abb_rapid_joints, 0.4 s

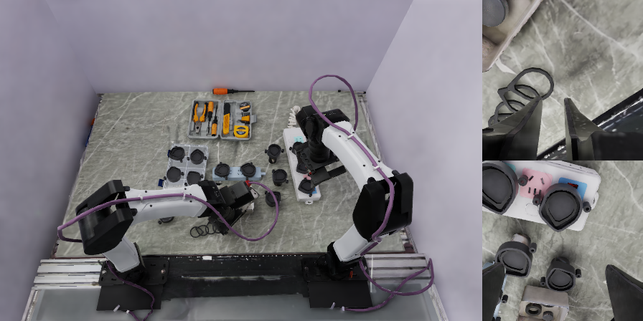R joints 17 91 79 -78 15 88, 268 -235 140, 7 -24 -97, -95 -31 1, 88. L joints -65 93 58 -41 -5 -18, 127 37 43, 17 -18 -97, -72 -69 0, 19. Camera -185 -1 953, 52 -2 -85, -2 -100 1
T_ROB_R: MoveAbsJ [16.7,91.5,78.8,-78.0,14.7,88.2], vmax, fine, tool0;
T_ROB_R: g_MoveTo 87.7;
T_ROB_L: MoveAbsJ [-64.8,93.5,58.1,-41.2,-4.8,-18.5], vmax, fine, tool0;
T_ROB_L: g_MoveTo 19.5;

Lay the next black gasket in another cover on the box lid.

T_ROB_R: g_MoveTo 88.0;
T_ROB_L: MoveAbsJ [-64.6,94.6,56.8,-39.2,-4.6,-18.1], vmax, fine, tool0;
T_ROB_L: g_MoveTo 18.5;
